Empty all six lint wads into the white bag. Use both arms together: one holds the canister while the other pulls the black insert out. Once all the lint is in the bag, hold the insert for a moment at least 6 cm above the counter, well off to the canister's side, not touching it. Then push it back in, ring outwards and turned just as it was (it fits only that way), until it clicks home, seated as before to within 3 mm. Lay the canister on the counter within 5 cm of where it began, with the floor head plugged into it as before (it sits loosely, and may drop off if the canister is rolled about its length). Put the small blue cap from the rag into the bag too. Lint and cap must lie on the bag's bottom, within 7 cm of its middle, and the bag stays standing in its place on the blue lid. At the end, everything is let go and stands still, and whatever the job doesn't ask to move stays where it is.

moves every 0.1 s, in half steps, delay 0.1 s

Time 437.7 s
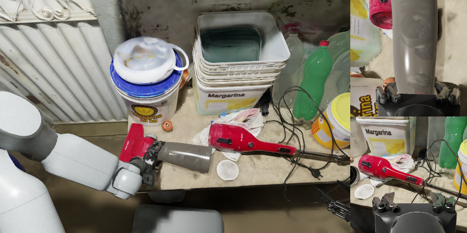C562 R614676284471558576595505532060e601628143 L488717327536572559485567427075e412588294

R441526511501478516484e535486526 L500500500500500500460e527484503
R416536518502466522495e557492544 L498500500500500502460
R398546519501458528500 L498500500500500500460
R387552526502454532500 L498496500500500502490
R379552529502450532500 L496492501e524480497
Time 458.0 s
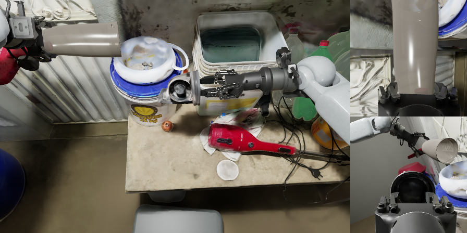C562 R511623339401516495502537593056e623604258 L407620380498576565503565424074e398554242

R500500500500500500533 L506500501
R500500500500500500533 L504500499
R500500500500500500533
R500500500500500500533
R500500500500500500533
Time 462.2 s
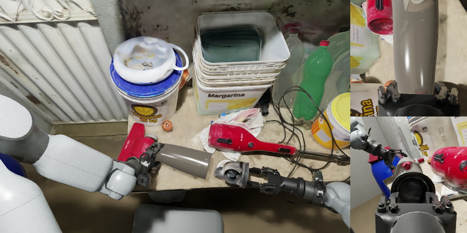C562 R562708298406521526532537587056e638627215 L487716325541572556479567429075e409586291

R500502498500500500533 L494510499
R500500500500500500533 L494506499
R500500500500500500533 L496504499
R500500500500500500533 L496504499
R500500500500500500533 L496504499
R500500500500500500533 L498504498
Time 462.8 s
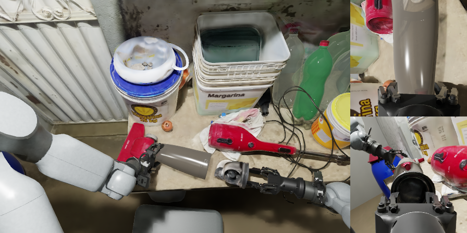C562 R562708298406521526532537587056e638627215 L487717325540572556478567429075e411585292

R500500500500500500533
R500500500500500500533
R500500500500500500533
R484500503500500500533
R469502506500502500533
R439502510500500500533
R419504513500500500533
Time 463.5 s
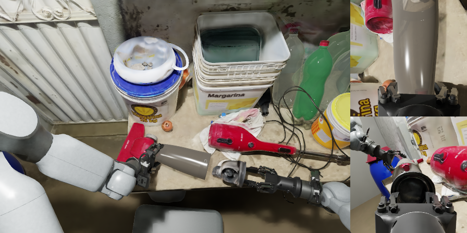C562 R557709300406522528534537587056e638627218 L486717325540572556478567429075e411586292

R408502518500498502533
R408504518500496502533
R412504517498496500533
R416504516498496500533
R431504513500496500533
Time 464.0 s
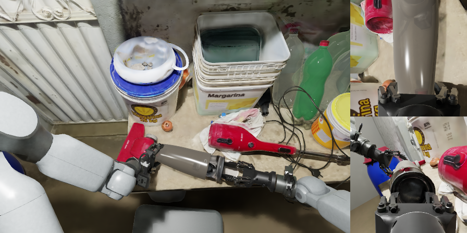C562 R537710306406522528534536587056e636626231 L486717325540572556478567429075e411586292

R445506508500498500533
R454504507500496502533
R454504507500494502533
R461502507500492500533
R466500504500490500533e491510526
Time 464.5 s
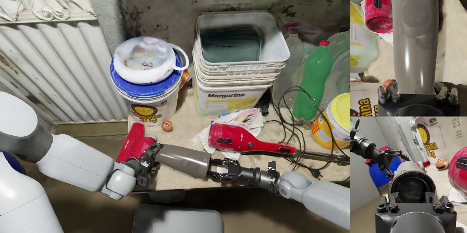C562 R526711308405521524531536588056e634627241 L486717325540572556478567429075e411586292

R476500503500494500533e494510513
R484498501500498500533
R485496499500498500533
R483496497500498500533
R485496499500498502533
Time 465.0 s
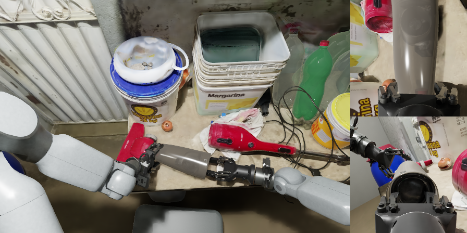C562 R523711309405522523530536588057e633628244 L486717325540572556478567429075e411586292

R483496497500498502532
R483496497500496500532
R483496497500496500532
R485496497500498500532
R487494496500498502532
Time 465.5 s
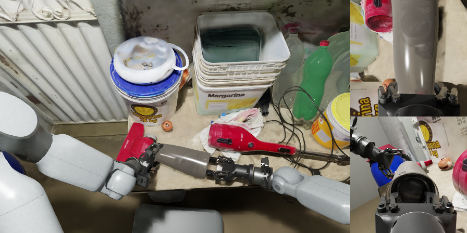C562 R522712310405522523530537588057e632628245 L486717325540572556479567429075e411586292

R489494494500498502532 L504498497
R489496494500496500532 L504498497
R489496494500496500489 L504500497
R489496494500498500489 L504500497
R489496494500498502491 L504500497
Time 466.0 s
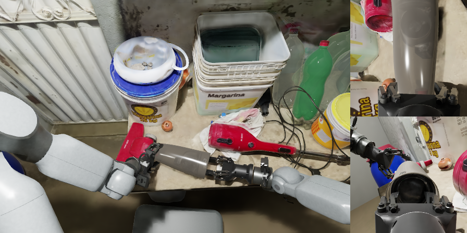C562 R521711309405522522529537588049e632628246 L486717325540572556478567429075e411586292

R495496497
R496498499
R496498499
R496498501
R504498499
R509496496
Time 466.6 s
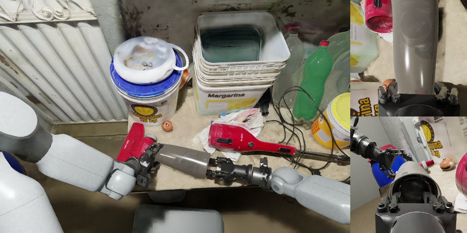C562 R521711309405521522529537588047e633628245 L486717325540572556478567429075e411586292

R524496496500504500500
R534496496502506500500e514502457
R551498490500508500500
R561496488500510500500
R566496485500510498500
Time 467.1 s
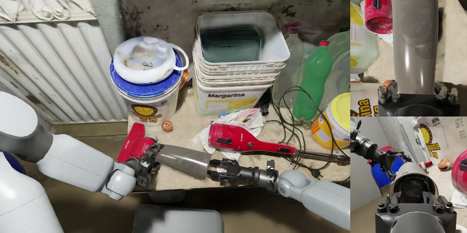C562 R529710307406521525531536588047e635628237 L487717325540572556478567429075e411586292

R564494486500510500500
R549496493500508500500
R536500495500506500500
R520500500
R513504502
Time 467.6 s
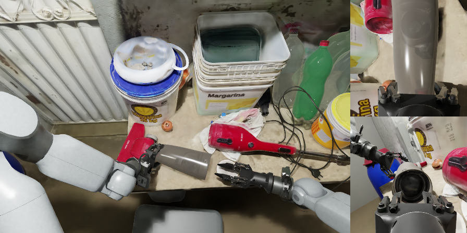C562 R538708304407521529535537586047e637627226 L487717325540572556478567429075e411586292

R509504502
R507504503
R507504503
R506504501
R504502501
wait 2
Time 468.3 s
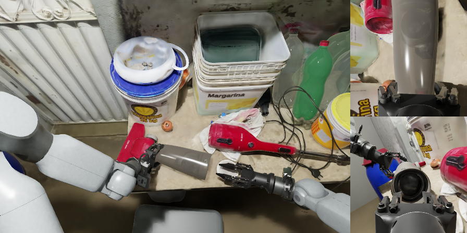C562 R539709304407521530536537586047e637627224 L487717325540572556478567429075e411586292

hold
R503490504499502496493 L498500500500500500516
R503480507499504494493 L500500500500500500516
R503446518502510489495 L500500500500500500514
R505426526503516485500 L502500498498500500505
R508388541505522481500
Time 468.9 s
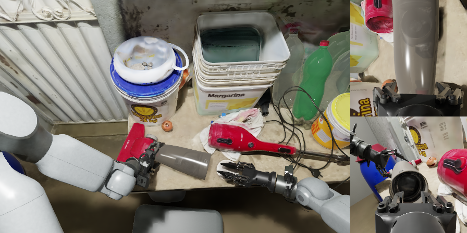C562 R540703307411530535544535583041e638628214 L486717325540573556479567429089e411585292

R513372548503526475500
R516372564502532469500 L499496496498502498500
R520394572496536466500 L497492493
R515430577487534466500 L488484488494502499500e494470477
R513460581483534465500 L484480479489504498500e488458468
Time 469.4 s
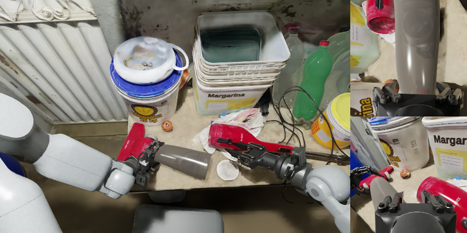C562 R546682323439557554576525560041e636629205 L486716324542573554478565427089e409582289

R509482582478532461500 L478468480489506496500
R507490580476530462500 L471464477487506496500
R506500586477530464500 L463456487489504496500
R507508588477530466500 L458450494489504496500
R497530582483520473500 L442444515494502499500
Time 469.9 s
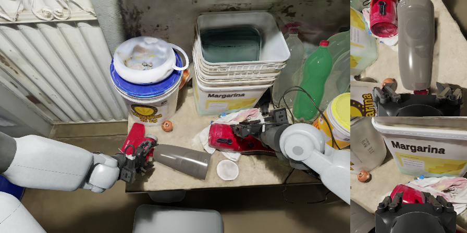C562 R552682344479583552596508526041e633615238 L479706319547577543476558422089e403570274

R492548575488512482500e433436621 L429438536
R491576559492506489500e445464588 L427440546
R490580553497500494500 L431444544
R490566532 L447458532
R495548515 L464472523
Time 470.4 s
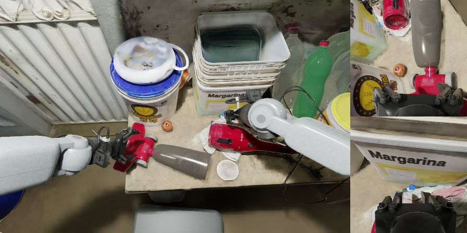C562 R551697360489586549598502520041e622605260 L463693327547577543476558422089e397561257

R495522507e485488515 L485488509
R496510501e489484508 L494496503
hold
hold
hold
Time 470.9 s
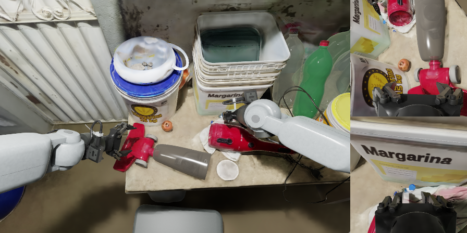C562 R550699361489587549598501520041e619605264 L461691329547577543476558422089e396560254

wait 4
R499508504
R500516508
R499536516
R498550523e475500531
R498560523e470500536
R501558524
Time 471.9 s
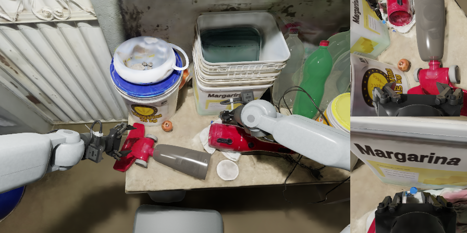C562 R549707366488586549598502520041e617606268 L461691329547577543476558422089e396560254

R499544518
R500532510
R501516506
R502510502
R502504500500500498460
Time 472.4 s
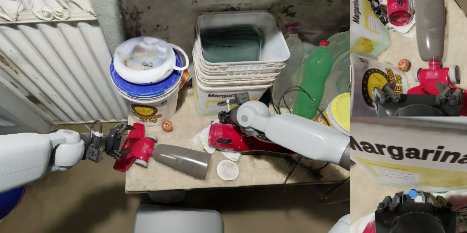C562 R549713368488587549598502520041e613607272 L461691329547577543476558422089e396560254

R500504498500500498460
R502504500500500500472
R502504498500500500484
R502502498500500500484
R502502500500500500484
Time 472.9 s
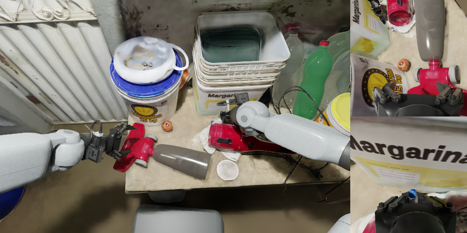C562 R549714368489587549598501520017e613607272 L461691329547577543476558422089e396560254

hold
Re496492503
R500490492e499484496
R501476485
R502448469
R506426456
R497396452502496502490
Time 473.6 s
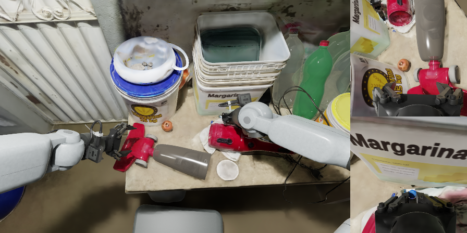C562 R550706362489587548598501521017e616602267 L461691329547577543476558422089e396560254

R489378453504492501490
R470364471510486500490e513440441
R458364482512480500490e501436451
R449364489512474500490
R446366494512474500490
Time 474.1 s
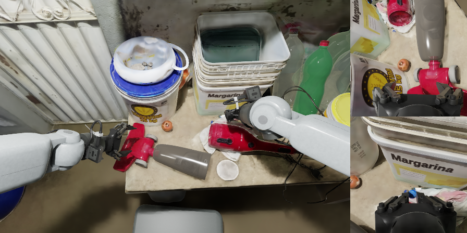C562 R543677352482585549594499535017e618589254 L461691329547577543476558422089e396560254

R445364498512474500490e479432463
R442366497512474500490e450386450
R444368507514472497490
R443370513515472495490
R430386526515470495490e418410477
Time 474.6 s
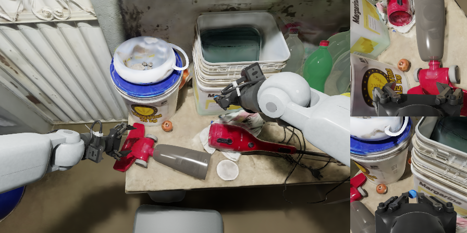C562 R527647351468581550582497557017e609571247 L461691329547577543476558422089e396560254

R417398534515466493490e421432501
R405424548515464493490
R393438559515462493490
R388464562511462496490e412478563
R386472564511464496490e400478564
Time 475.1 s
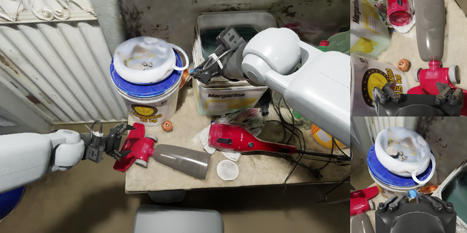C562 R502628361454576547558486580017e592560252 L461691329547577543476558422089e396560254

R411486556509470492490
R423488547507476495490
R445490533506484497490e442496529
R461492522504490499490e454492515
R485498509
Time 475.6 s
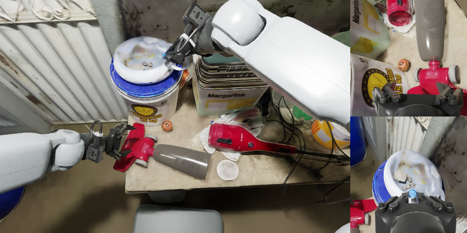C562 R486625371449575542542479588017e577558262 L461691329547577543476558422089e396560254

R497496505
R498498500
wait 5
R494502509500496500490
R489506518
R475518541502492498490
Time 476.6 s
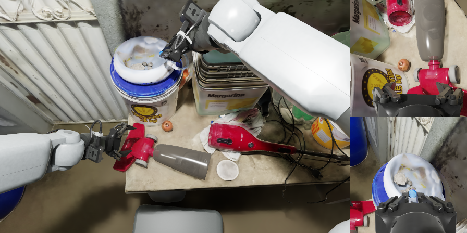C562 R484625373448575542540478589017e572559266 L461691329547577543476558422089e396560254

R462526556504486497490
R456542559502490498490
R459552551500494498490
R458558538
R460562534e477550551
